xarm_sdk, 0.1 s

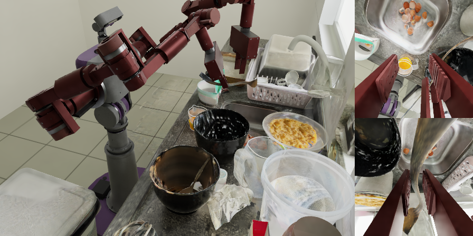R 526 50 425, 41 19 -89, -22 97 10, 14. L 570 121 471, -1 0 -100, 57 -82 0, 37. Camera 699 -1010 975, -28 78 -56, 94 34 0
right.set_servo_cartesian([526.2, 49.8, 425.3, 173.7, 25.8, -169.7])
right.set_gripper_position(129)
left.set_servo_cartesian([570.4, 121.3, 470.7, -179.8, 0.3, 34.5])
left.set_gripper_position(345)

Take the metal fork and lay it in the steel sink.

right.set_servo_cartesian([520.2, 75.4, 424.4, 178.1, 28.9, -160.8])
right.set_gripper_position(0)
left.set_servo_cartesian([572.6, 124.6, 473.0, -179.9, 0.1, 34.8])
left.set_gripper_position(339)
